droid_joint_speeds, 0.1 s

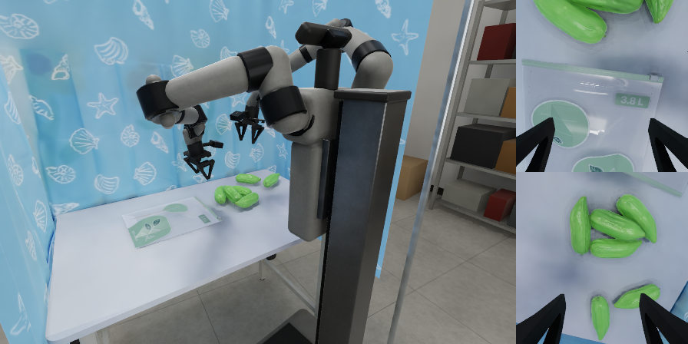R joints -118 32 -113 -93 51 10 -49, 405 -66 277, 3 19 -98, 96 26 8, 61. L joints -60 54 -66 -113 9 44 -58, 433 134 168, 4 -20 -98, -100 -2 -3, 78. Camera -454 592 530, 72 -60 -34, -64 -77 0

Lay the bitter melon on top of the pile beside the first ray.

[0.48, -0.77, 0.01, 0.60, -0.92, -0.69, -0.33, 0.31, -0.11, 0.60, -0.04, 0.08, -0.29, -0.79, -0.39, 0.12]
